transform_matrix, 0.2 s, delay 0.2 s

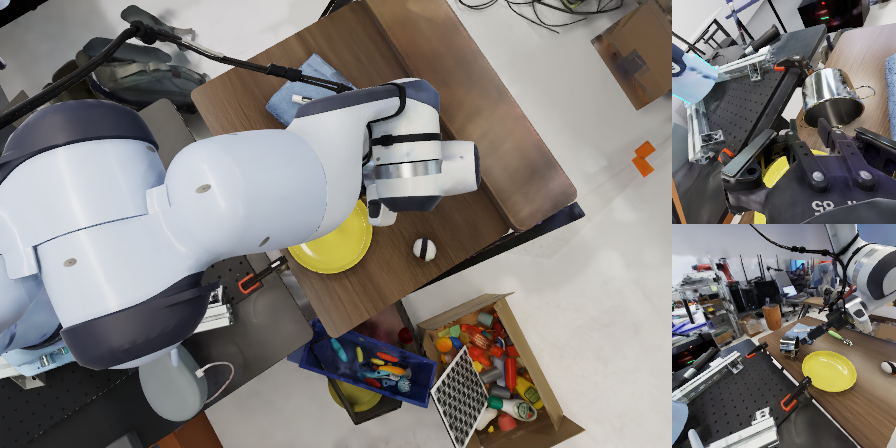R 459 -4 101, -70 48 -52, 71 50 -49, 32. Camera 429 -213 906, 7 12 -99, 86 -52 0
matrix: -0.023 0.709 -0.704 0.459 0.716 0.503 0.484 -0.004 0.697 -0.494 -0.520 0.101; gripper: 0.032

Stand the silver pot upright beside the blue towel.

matrix: 0.024 0.700 -0.713 0.456 0.711 0.489 0.504 0.001 0.702 -0.520 -0.486 0.092
